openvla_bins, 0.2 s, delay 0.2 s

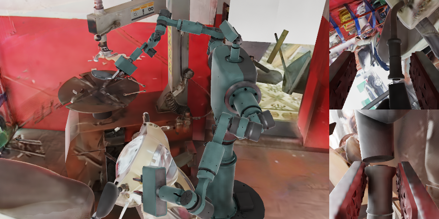R -318 -204 2398, -67 73 12, 48 31 82, 19. L -96 266 1295, -59 3 81, 3 100 -1, 36. Camera 1334, 0 -83 -56

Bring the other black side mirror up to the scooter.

151 138 45 126 103 131 0 128 128 128 128 128 128 106
